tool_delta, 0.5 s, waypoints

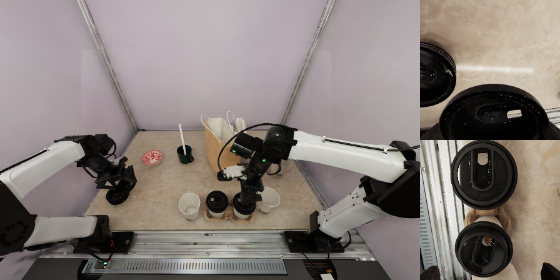R 120 473 276, -24 97 -4, 4 5 100, 94. L -372 530 337, 27 96 3, 95 -27 16, 90. Camera 663, 0 64 77, 100 0 0

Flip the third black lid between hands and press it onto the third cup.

R534504482513540497501 L473584488461495500497
